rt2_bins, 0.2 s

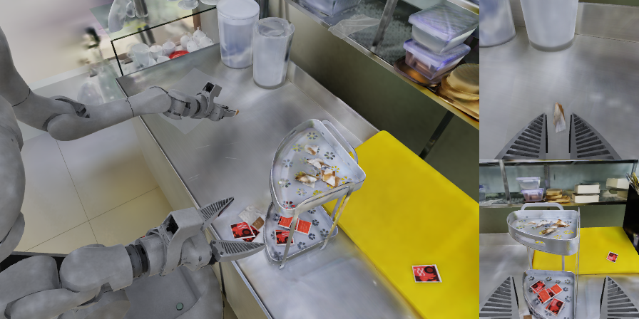R 330 -258 318, 92 0 -38, -2 -100 -3, 119. L 646 327 40, 73 23 -64, 30 -95 0, 32. Camera 126 -553 983, 34 53 -78, 84 -54 0

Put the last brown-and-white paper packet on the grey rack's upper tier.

0 128 128 128 128 128 128 3 135 130 124 128 128 128 187
